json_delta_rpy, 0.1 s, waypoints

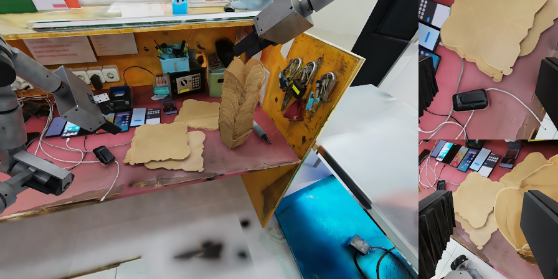R 721 -104 420, 35 66 -66, 65 -68 -33, 49. L 608 300 254, 43 -18 -88, -80 -53 -28, 72. Base. Head 0 45. Camera 172 -1 610, 70 0 -71, 0 -100 1

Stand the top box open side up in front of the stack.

{"right": {"position": {"x": -0.1, "y": -0.2, "z": -0.2}, "rotation": {"roll": 0.1, "pitch": -0.2, "yaw": 0.2}, "grip": 0.66}, "left": {"position": {"x": -0.1, "y": -0.3, "z": 0.6}, "rotation": {"roll": -0.2, "pitch": 0.4, "yaw": 0.8}}, "base": {"forward": 10.1, "left": -0.7, "turn_left": -0.4}, "head": {"pan": 0.0, "tilt": -0.2}}
